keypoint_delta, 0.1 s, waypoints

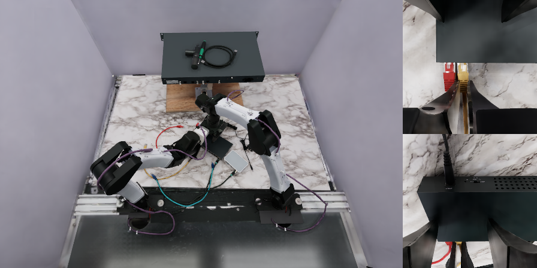R 38 894 489, 2 100 4, 81 1 -59, 59. L -22 906 423, 43 67 61, 82 0 -58, 10. Camera 933, 0 87 49, 100 0 0

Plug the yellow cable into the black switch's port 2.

R500528496510505488518492484 L511489510502482516518484504
